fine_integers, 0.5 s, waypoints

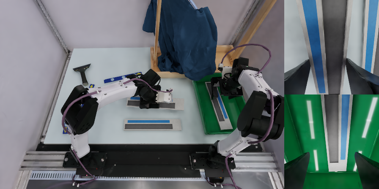R 313 -393 94, 28 1 -96, 5 -100 0, 88. L 288 -8 85, 12 -41 -90, -98 10 -17, 63. Camera -126 11 858, 51 2 -86, 1 -100 -2
31306,-39304,9449,-31032,-759,-4506,8754,28777,-816,8502,19030,-21865,5873,6339

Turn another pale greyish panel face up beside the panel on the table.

31513,-40102,6849,-31066,-634,-4335,8800,27972,-223,4702,20777,-20641,2908,2320
